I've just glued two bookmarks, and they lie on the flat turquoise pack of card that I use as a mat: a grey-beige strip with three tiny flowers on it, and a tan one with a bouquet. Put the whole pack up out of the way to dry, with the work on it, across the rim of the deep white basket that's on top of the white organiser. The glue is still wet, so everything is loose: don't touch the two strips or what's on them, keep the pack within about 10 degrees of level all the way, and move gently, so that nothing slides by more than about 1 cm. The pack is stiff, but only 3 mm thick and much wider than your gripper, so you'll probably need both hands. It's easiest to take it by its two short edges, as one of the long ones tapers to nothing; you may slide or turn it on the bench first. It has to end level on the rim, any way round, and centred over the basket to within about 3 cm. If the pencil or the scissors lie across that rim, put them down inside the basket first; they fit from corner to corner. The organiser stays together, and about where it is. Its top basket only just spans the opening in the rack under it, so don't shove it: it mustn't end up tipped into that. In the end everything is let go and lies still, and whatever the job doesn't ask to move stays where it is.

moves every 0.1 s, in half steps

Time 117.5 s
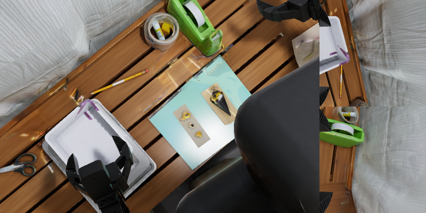C580 R567737368439559553566501575094e628689256 L463736272466558574591501542095e523668157

R500506493496500499460 L507506500498500496460
R501512486492500497460 L517510500495500494460
R498526469485498494460e533488517 L538520506491498486460e470504493
R496540455476498492460e542486524 L554530508485496479460e462512497
R499548447471498489467 L566534509482500477468
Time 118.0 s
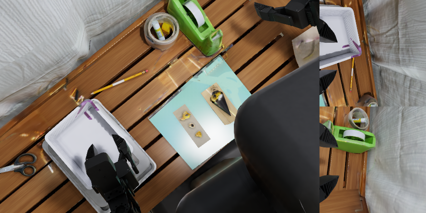C580 R567744361442569543566508574043e633687258 L471742271472569567590494544043e519670157

R498546446471498489477 L566532511483500475478
R495534459479498492488 L552524511487498481489
R492534460478498493500e513498527 L550524510487498481500e483528520
R494540451474498491500e513500532 L558532508484498478500e481534526
R500536460479498492500 L548528508487500483500
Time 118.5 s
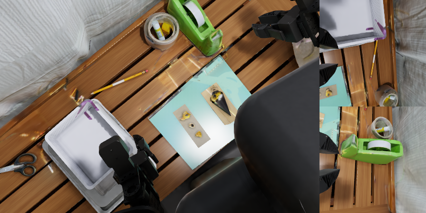C580 R567754349448582525567520572026e634688264 L486751272485582555587484547026e518677164

R496538458476498492500 L550530510487498481500
R498546452473498490500 L558538505482496477500
R495536459479498492500 L547530510487498481500e496532539
R496538458476498492500 L543536509487498481500e484532538
R498544452473498490500 L539550501481498479500
